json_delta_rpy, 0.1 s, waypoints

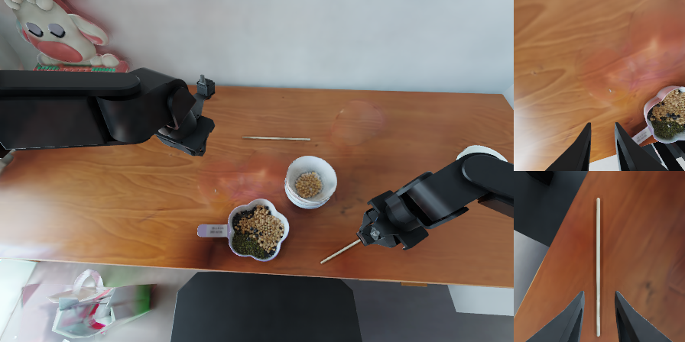R 340 -219 66, -11 24 -97, 89 45 1, 30. L 496 153 168, 13 -6 -99, -43 -90 0, 23. Base. Camera 216 24 567, 49 0 -87, -1 -100 0

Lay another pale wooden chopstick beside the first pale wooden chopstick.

{"right": {"position": {"x": 0.3, "y": -7.7, "z": -11.2}, "rotation": {"roll": 0.6, "pitch": 0.9, "yaw": -0.1}, "grip": 0.36}, "left": {"position": {"x": 0.5, "y": 0.3, "z": -0.9}, "rotation": {"roll": 0.4, "pitch": 0.1, "yaw": -0.6}, "grip": 0.24}}
